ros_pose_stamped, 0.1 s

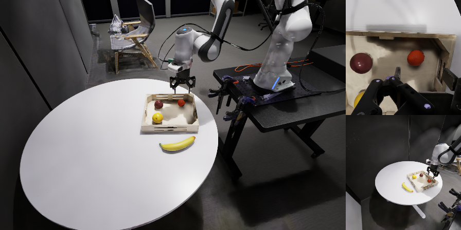R 512 -66 106, 0 0 -100, -98 22 0, 74. Camera 774 725 701, -18 -71 -68, -97 25 0
pose: {position: {x: 0.5118, y: -0.0657, z: 0.1058}, orientation: {x: 0.625, y: -0.781, z: -0.002, w: 0.001}}
gripper: {position: 0.0735}

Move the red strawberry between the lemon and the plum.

pose: {position: {x: 0.5132, y: -0.0650, z: 0.1020}, orientation: {x: 0.624, y: -0.781, z: -0.003, w: 0.000}}
gripper: {position: 0.0736}
